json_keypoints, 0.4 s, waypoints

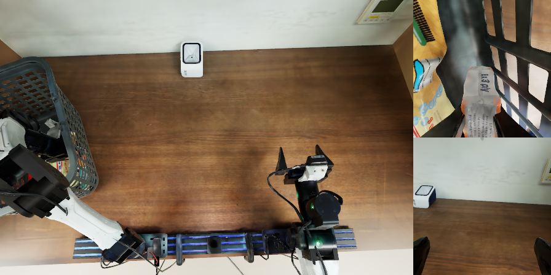R 244 -247 202, 100 0 -6, 0 -100 5, 95. L 292 455 80, -1 -35 -94, 15 -93 35, 19. Camera 34 17 895, 35 0 -94, -3 -100 -1
{"right": {"points": [123.8, -246.4, 209.5, 243.5, -189.1, 199.2, 243.6, -304.3, 205.3]}, "left": {"points": [292.8, 496.9, 192.7, 294.6, 436.5, 87.2, 288.6, 472.7, 73.7]}}

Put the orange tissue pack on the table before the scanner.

{"right": {"points": [123.8, -246.5, 209.6, 243.5, -189.1, 199.3, 243.6, -304.3, 205.4]}, "left": {"points": [269.6, 489.1, 358.7, 301.0, 459.5, 245.4, 301.0, 493.4, 241.7]}}
